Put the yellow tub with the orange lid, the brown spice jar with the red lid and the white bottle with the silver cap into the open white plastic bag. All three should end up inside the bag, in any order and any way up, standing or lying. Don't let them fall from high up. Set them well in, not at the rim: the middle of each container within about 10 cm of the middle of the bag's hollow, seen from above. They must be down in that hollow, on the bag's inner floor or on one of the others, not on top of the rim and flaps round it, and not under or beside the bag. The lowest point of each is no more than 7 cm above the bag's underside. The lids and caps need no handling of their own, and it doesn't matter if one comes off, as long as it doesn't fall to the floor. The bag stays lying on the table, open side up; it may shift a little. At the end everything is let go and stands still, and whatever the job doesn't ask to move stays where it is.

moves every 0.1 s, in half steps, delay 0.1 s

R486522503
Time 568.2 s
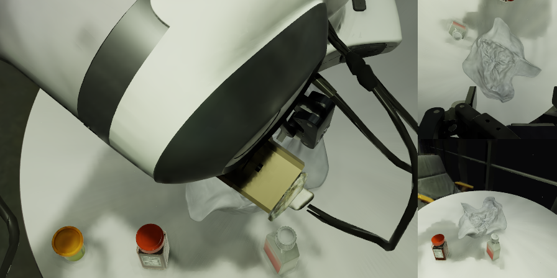C561 R510619323499597525419485556084e440544210

R470542506498500502500
R455564511492498505500
R445576516486496505500
R441580520484496507500
R461558519488498505500
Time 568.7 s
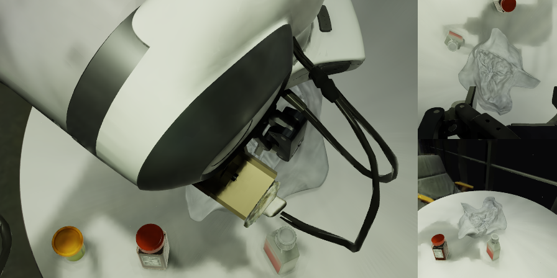C561 R504628323496598521418485555084e440544211

R463558518486498505500
R461562517482498507500
R453570517479496509500
R459560513480496507500
R457562513478496507500
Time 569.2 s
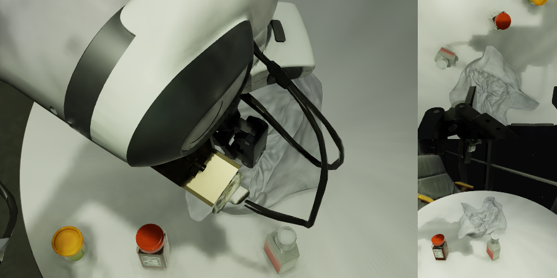C561 R496640325492599510416487553084e443543218

R455564513476496508500
R451568515473494510500
R461552515476496508500
R463556518476494508500
R461560517474494508500
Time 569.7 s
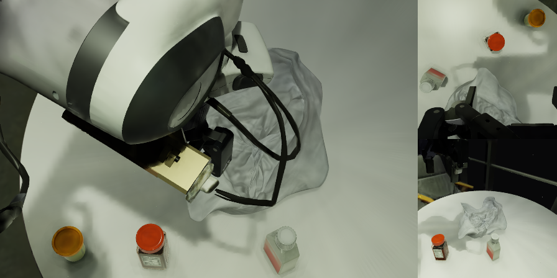C561 R487653326486599497415489551084e447543228

R455568517472492508500
R463554516476494506500
R463558518476494506500
R461560517474494506500
R457568515470492506500
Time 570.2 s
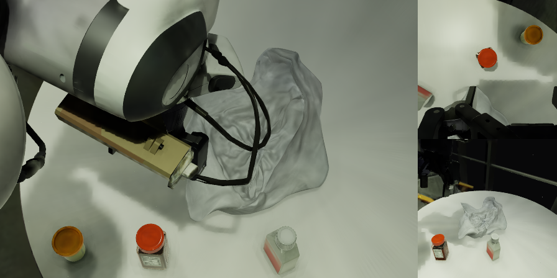C561 R478665328481597483413491549084e451546240

R465556514476494504500
R465560516474492504500
R465562516474492504500
R459568515470490504500
R467556516476492502500
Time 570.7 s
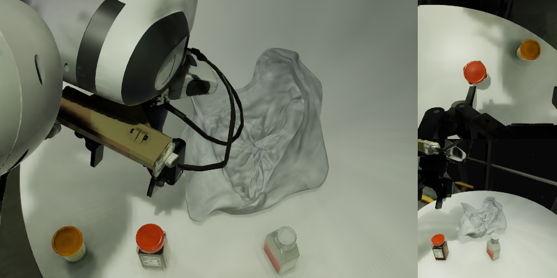C561 R470678329477592469411494545084e454551253

R465560516474492502500
R463564516474490504500
R459570515472490504500
R469558514476492502500
R467562514476492502500
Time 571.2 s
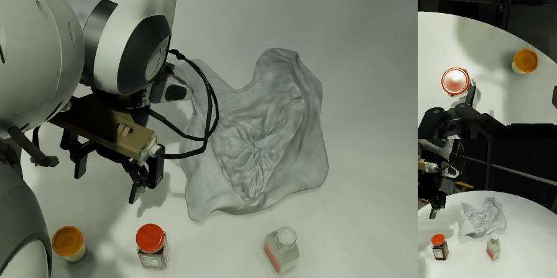C561 R461690330476586455409496541084e457559267

R465562514476492502500
R465562514478492501500
R473550514482492501500
R477544514486494499500
R483536511490496499500
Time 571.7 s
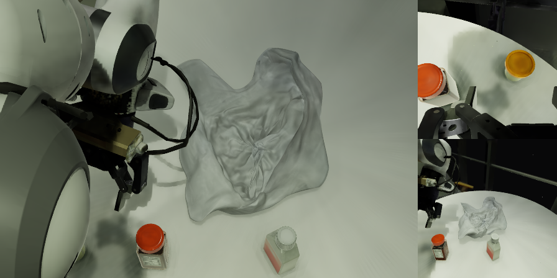C561 R454702331476579444407498537084e458569279

R485528509492498499500
R486522507494498498500
R488516505494498496500
R490512505494498496500
R492510505
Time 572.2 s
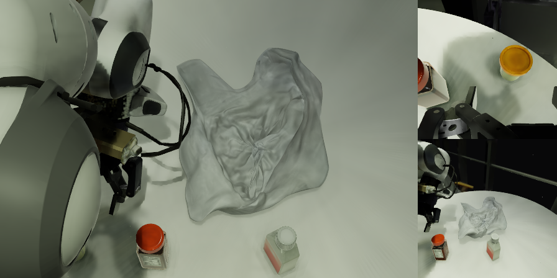C561 R451708332476577441407498536084e458574284

R492512505
R494514502
R494516502
R496512504
R496508506
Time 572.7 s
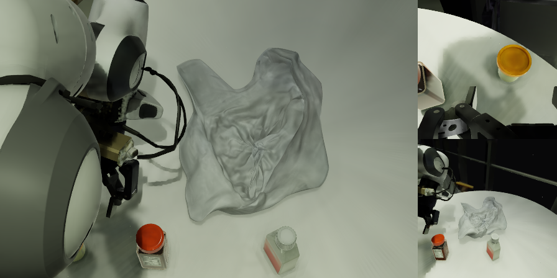C561 R450710331476576440407499536084e457576285

R499506508
R499504508
R501502508
R500502506
hold
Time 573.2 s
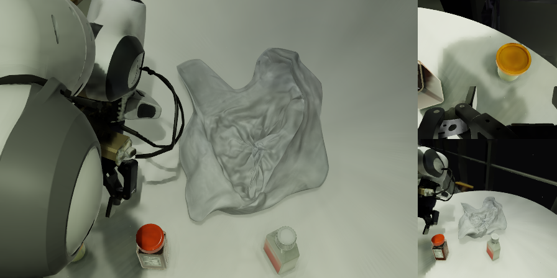C561 R449711332477576440406500535084e457577286

hold
hold
hold
hold
hold
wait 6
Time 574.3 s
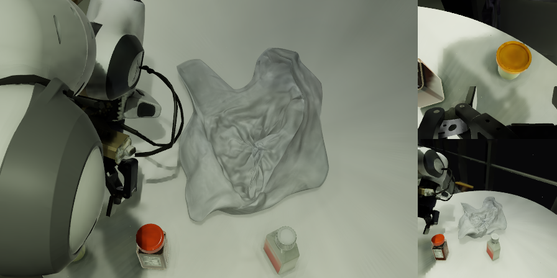C561 R449711332478576439406500535084e457577286

hold
R487514487
R476532473
R474546464
R475554460
R480552463
R486538473
R489530479
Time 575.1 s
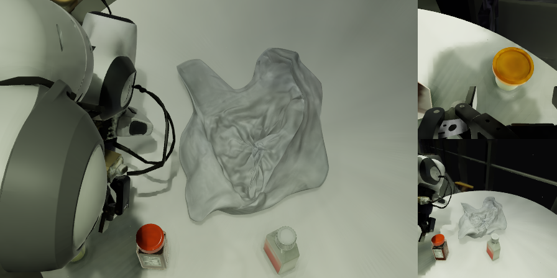C561 R446718327477575438406500535084e457578287

R491524483
R491522483
R491524483
R491522485
R491522485
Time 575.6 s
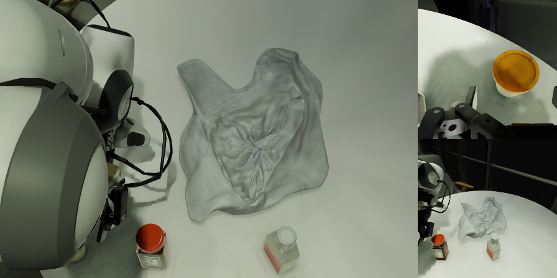C561 R445721324477575438406500535084e457579287

R491522485
R493522486
R493518488
R495514492
R496510494
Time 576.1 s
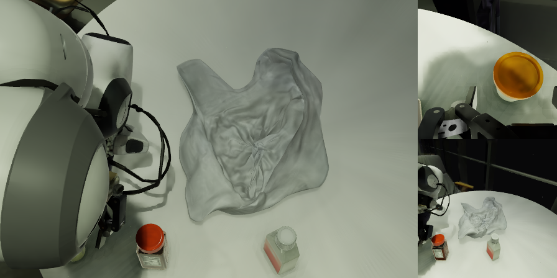C561 R444723323477575438406500535084e457579288

R496510494
R496508494504502500460
R496508494504502500460
R496506494504500500460
R496502496502500500460
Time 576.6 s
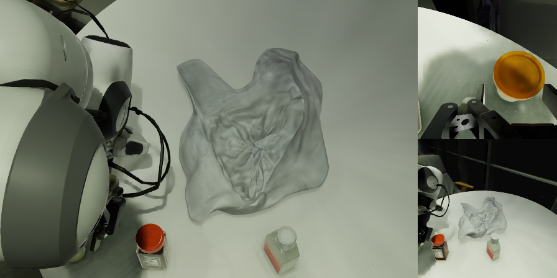C561 R444724322477576439406500535059e457580288

R498498498502500500460
R500496500502502500460
R502496500502502500460
R502496500502502500460
R500496500
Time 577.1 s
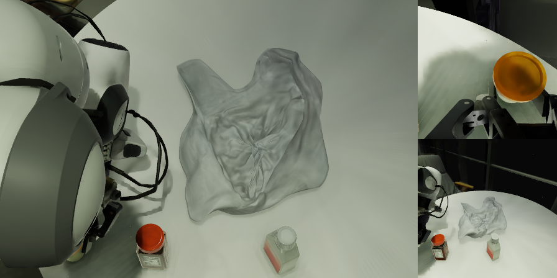C561 R443725322478577440406500535042e457579287

R500496500
R498496500
R498496500
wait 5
R504476502
R506454504
R531432520498510502490
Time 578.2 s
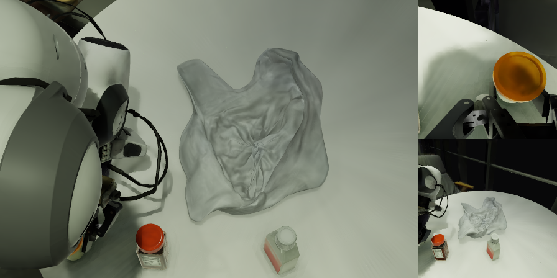C561 R443724322478577440406500535042e457578286

R554420537500520502490
R573424547500532500490
R580436555502540500490
R561460542500534500490
R557470542498536500490
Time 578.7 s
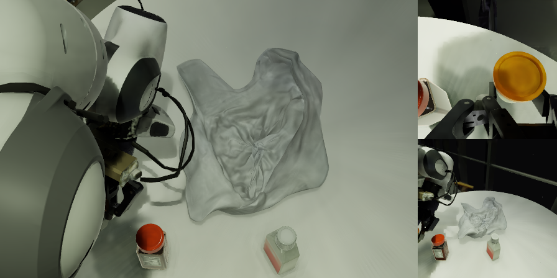C561 R453710329469578446413499549042e459572282

R555474547496540498490
R543482541496532498490
R551478547496536498490
R557476550496540498490
R549482543496534498490
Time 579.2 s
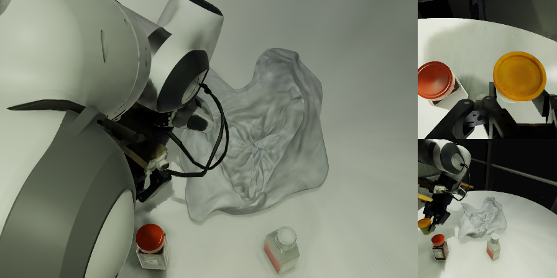C561 R463705335458579455425498566042e464572279

R557482546496536500490
R563482552496540500490
R553488545496534500490
R559490548496536498490
R564494554494540498490
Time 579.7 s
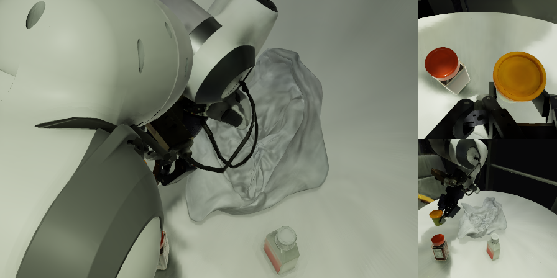C561 R473699343450580467442498581042e468572278

R553500547494534500490
R561500550494536500490
R568502556494540500490
R557504548494532500490
R563506552494536500490
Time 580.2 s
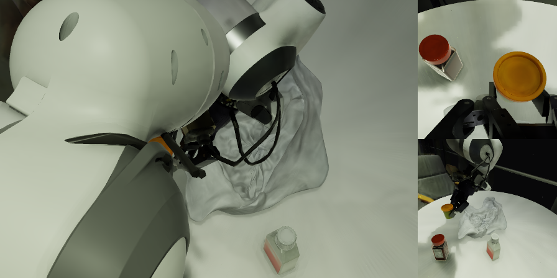C561 R483696350445581479462498592042e472574277

R570506556494540500490
R557508548494534500490
R565514552496536500490
R572518557496540500490
R561520550496534500490
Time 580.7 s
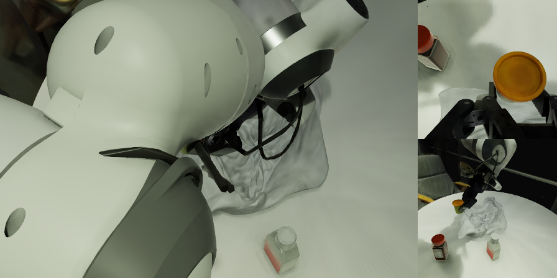C561 R493694358443581491482498598042e476577278

R570528556496536500490
R576536559496540498490
R563536552496534498490
R565550552496536500490
R566562554496540500490
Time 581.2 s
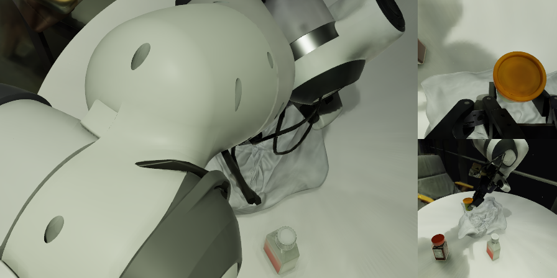C561 R504696366443582504504498600042e480581279

R557558546496534500490
R551574539496530500490
R542584535496526500490
R536588532496524500490
R530572526496518500490
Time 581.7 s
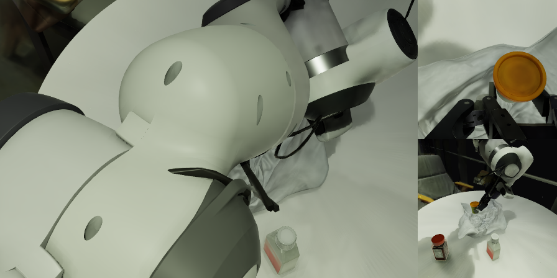C561 R512705371445582514522498597042e484588281

R521566521496512500490
R517556519498508502490
R515552517498506502490
R515548515
R515544515
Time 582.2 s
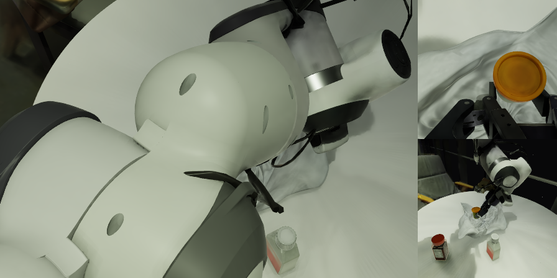C561 R513714372446583515527499596042e485594284

R513538515
R513536513
R513536513
R513538513
R511538513
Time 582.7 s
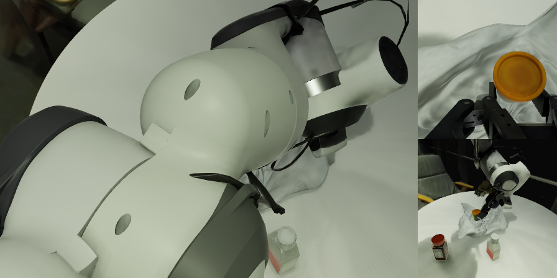C561 R513718373446583515527500596042e486597285

R511534513
R511528513
R511522513
R511520513
R511518511
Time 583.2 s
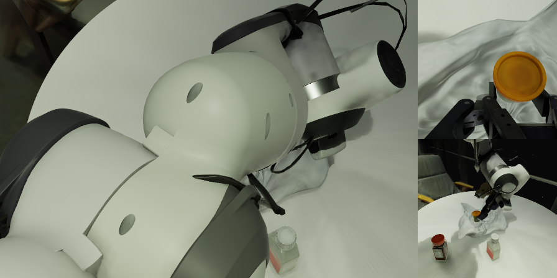C561 R514720373446583515527500596042e486599285

R509518511
R507514508
R502508506
hold
R498496500
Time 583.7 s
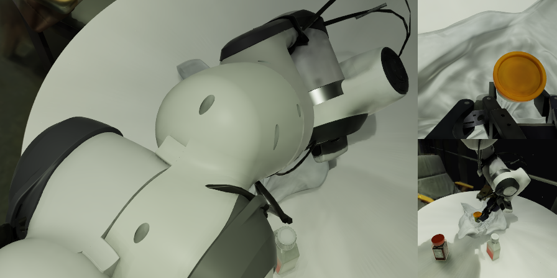C561 R515723374445582517529500596042e488602285

R498492498
R498494494
R497496492
R497496492
R497496492
R497496492
R497496492
R497496492
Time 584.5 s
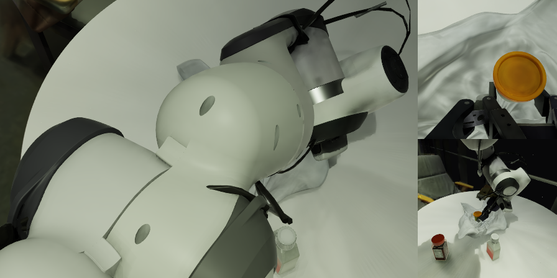C561 R515723375445582517529499596042e488603285

R497498492
R497498492
R498500494
R500500496
hold
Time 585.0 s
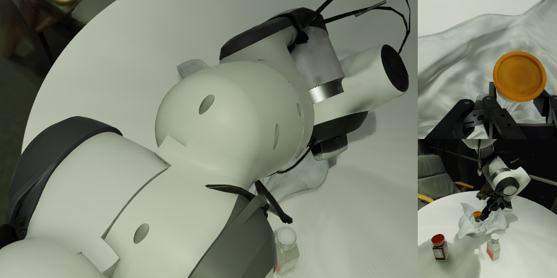C561 R515722374445582516529500596042e488602285

hold
hold
hold
R500502500500500498523
R500502500500500498523
R502502500500500498523
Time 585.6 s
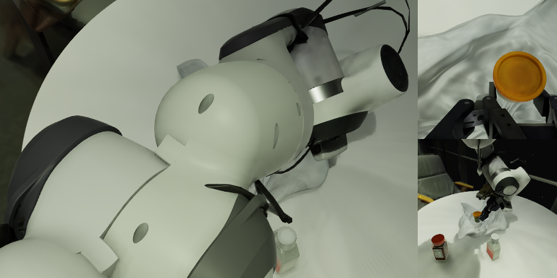C561 R515722374445582516528500596045e488602285

R502502502500502498516
hold
hold
hold
hold
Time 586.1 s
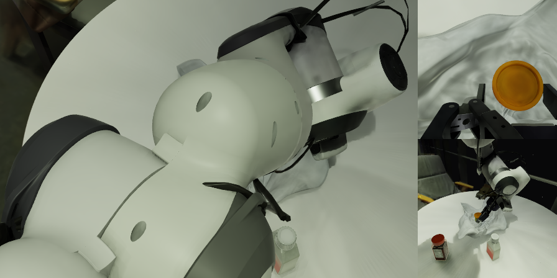C561 R515722374446583516529500596065e487601285

hold
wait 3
R506476498
R514452497
R511424481500496496500
R502404466498494494500
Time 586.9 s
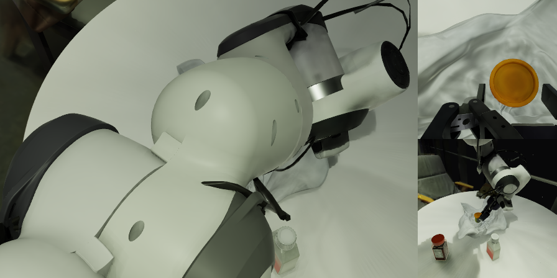C561 R516720375447583517530499596065e487599285

R478410443495490488511
R459422424493486482511
R446436415490484477511
R453460431493486482500
R451470429495486480508
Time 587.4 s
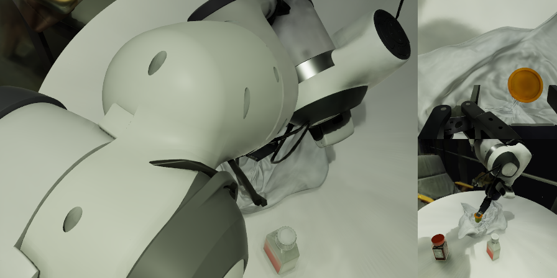C561 R514705366455588512524500597076e480583280

R453476425497486478508
R453478417496484476507
R459480430497486482500
R455476429497486482500
R455476427499486478500
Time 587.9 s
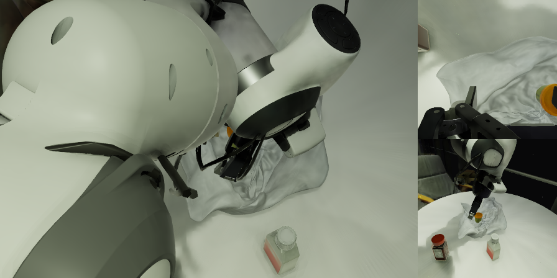C561 R505701355466594506517500599084e470568273

R451478419498486476500
R458480435499488480500
R454478433499488480500
R455478431499488478500
R451480423498488476500
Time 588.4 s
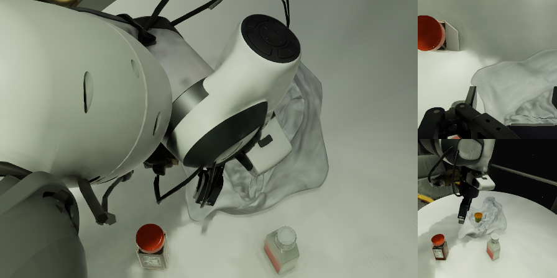C561 R497699343479598502508500600084e461558265

R460484438499490482500
R456484437501490482500
R460484438501490480500
R462488438501490480500
R467488450501492486500
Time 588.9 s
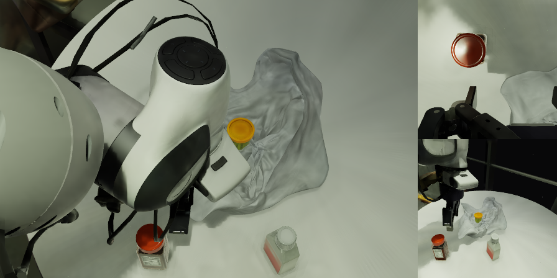C561 R488698331493600500501501600084e455552255

R471490458501494490500
R480490465501496492500
R484492471502496494500
R486494477
R491494483
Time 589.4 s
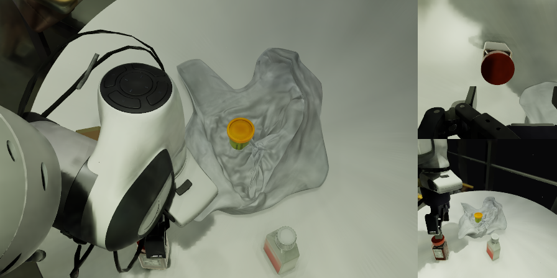C561 R482698322499600499498501600084e452548248

R495494488502498496500
R497496492
R497498492
R497500492
R498500494
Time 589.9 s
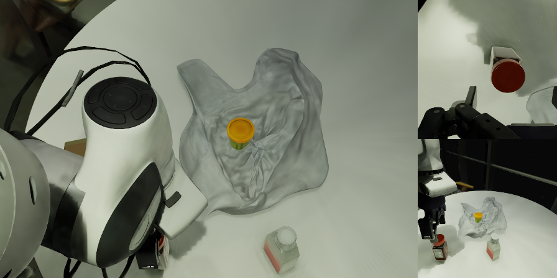C561 R480698319500600500497500600084e452548246

hold
R502494502
R504492506
R506492506
R506492506
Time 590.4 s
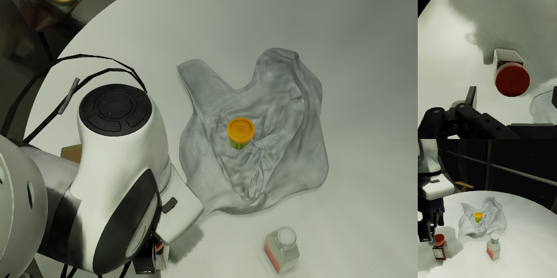C561 R479699318500600500497500600084e452547246

R504494504
R504498502
hold
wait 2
R494524500498508500500
R488546499498514502500
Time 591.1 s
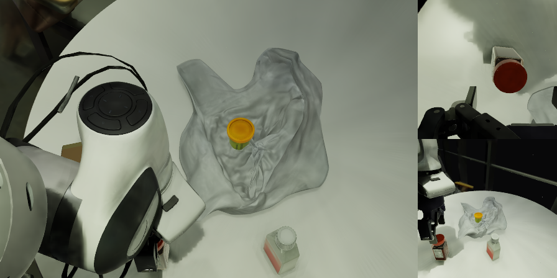C561 R480698319501600501497499600084e452548246

R486572499498518502500
R486592501498518502500
R490596505496514502500
R492590507496508502500
R497572510498506502500
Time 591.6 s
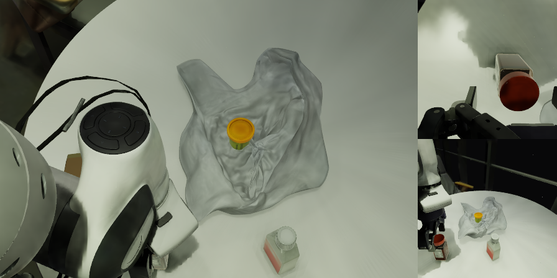C561 R478707317500600500505500600084e452550253

R501556514
R503538512
R505524512
R503516510
R503514510
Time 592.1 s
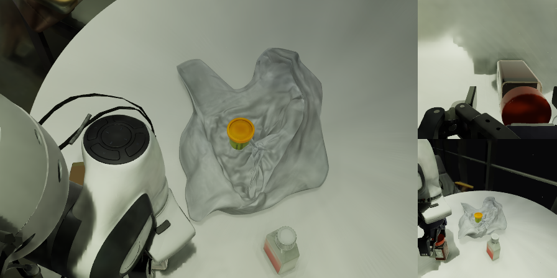C561 R478714318501600499507501600084e453554261

R501514508500500502460
R501514508500500502460
R502514506500500502460
R502514504500500502460
R504510502500498500460
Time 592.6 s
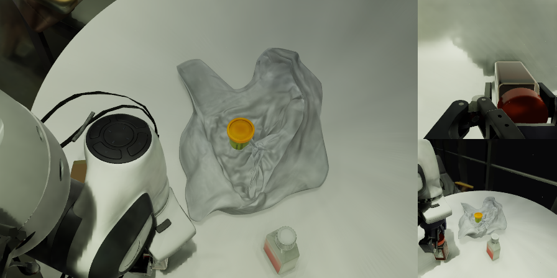C561 R478715319500600499508501600047e453555262

R502508500500498500460
R502508498500500500460
R502508498500500500460
R502508498
R502508498
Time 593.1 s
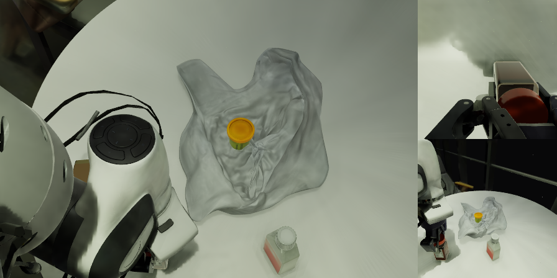C561 R478715319499600500508500600043e453555262

R500508498
R500508498
R502482500
R502458500
R515418511498508500490
R527382520498516500490
R549360543500526498490
R564356556500532498490
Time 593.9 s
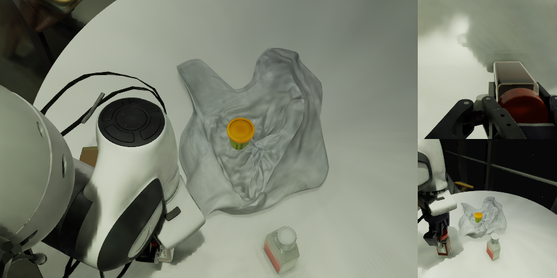C561 R481708322499600499512501599043e453553259

R566382558500532498490
R568414554498530498490
R567440550496528498490
R550464533496520498490
R553476539494520498490
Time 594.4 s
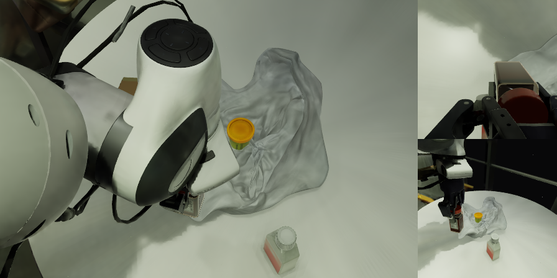C561 R493690334499600502528499596043e454550252

R557484546494524498490
R566482556494528498490
R555486547496522500490
R557494548496522500490
R561500550496524500490
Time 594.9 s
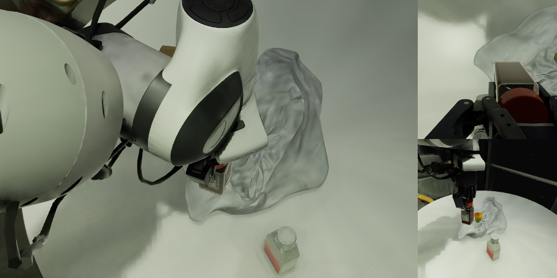C561 R503688343499600501539499592043e456554259

R568502558496528500490
R555500547496524500490
R553514547496524498490
R553528545496524498490
R553536547496526500490
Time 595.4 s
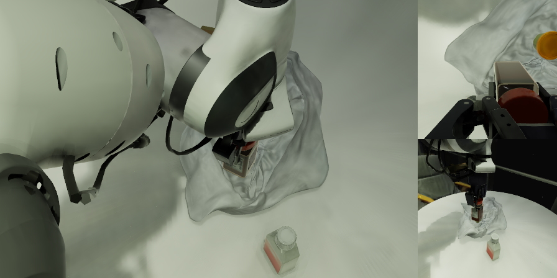C561 R513691352499600501550499587043e460560268

R544554537496522500490
R534564528496518500490
R523564521496516498490
R515542517498512498490
R509528515500510498490
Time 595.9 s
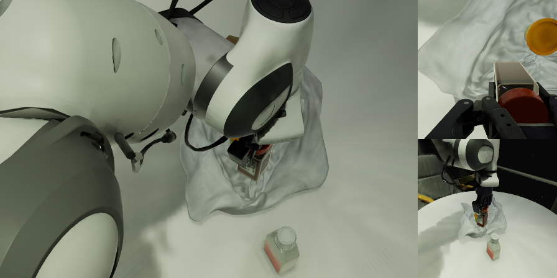C561 R520705356498600499557501582043e464570278

R507516514500508498490
R505510512500506498490
R505506510502506498490
R505504510502506498490
R507498510502506498490
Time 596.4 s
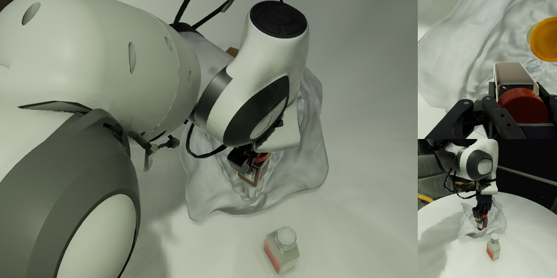C561 R520712357499600499558502581043e465575282

R507498508
R507496510
R507498510
R505500510
R505500508
